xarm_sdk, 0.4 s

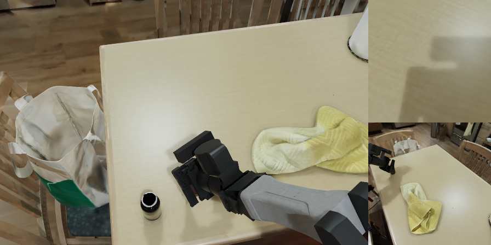R 363 194 34, 60 32 -73, 48 -88 1, 68. Camera 44 284 797, 56 -9 -83, -16 -99 0
arm.set_servo_cartesian([363.2, 194.2, 34.2, 179.6, -43.2, 28.8])
arm.set_gripper_position(785)

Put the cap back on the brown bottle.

arm.set_servo_cartesian([369.5, 199.9, 18.7, 180.1, -43.5, 29.0])
arm.set_gripper_position(780)
